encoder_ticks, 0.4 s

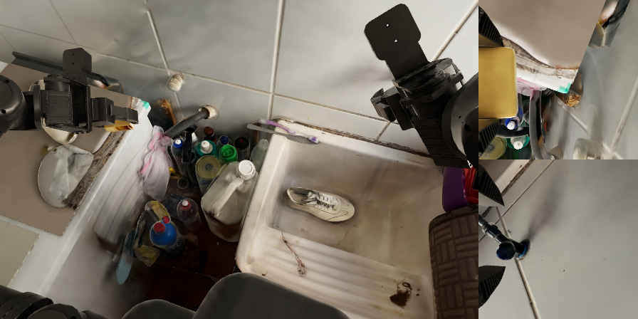R joints 16 -154 -49 -106 -138 50 -32, 526 -124 346, 78 -5 -62, 43 -68 59, 67. L joints 97 88 106 -100 144 54 52, 440 474 76, 43 0 -90, 32 -93 15, 78. Camera 106 32 751, 43 15 -89, 32 -95 0
2229,298,1495,840,475,2612,1684,67,3152,3052,3249,909,3682,2662,2636,78

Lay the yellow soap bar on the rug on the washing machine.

2240,256,1522,956,382,2659,1692,61,3164,3088,3236,952,3776,2546,2837,37
